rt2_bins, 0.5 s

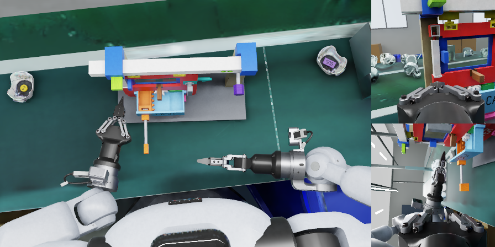R 201 -53 206, 17 97 -16, 5 -17 -98, 24. L 393 136 152, 95 -28 -13, -28 -96 -1, 0. Camera 120 -3 1273, 17 -2 -99, -11 -99 0

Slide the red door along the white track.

0 128 128 128 128 128 128 184 136 144 124 134 168 56 255
